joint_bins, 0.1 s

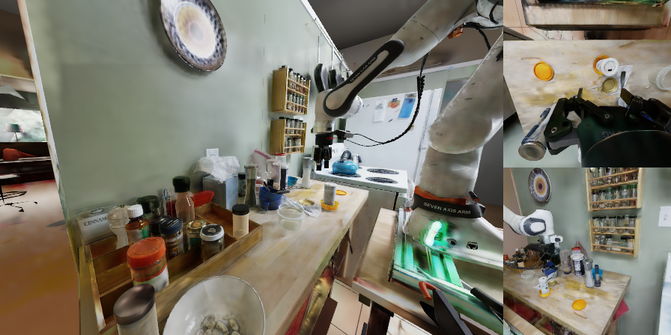R joints -7 -21 4 -156 3 132 -6, 364 -21 164, -7 2 -100, 2 100 2, 88. Camera 109 742 316, 67 -72 -19, -73 -68 1

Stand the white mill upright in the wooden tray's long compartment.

126 130 127 131 128 128 129 255
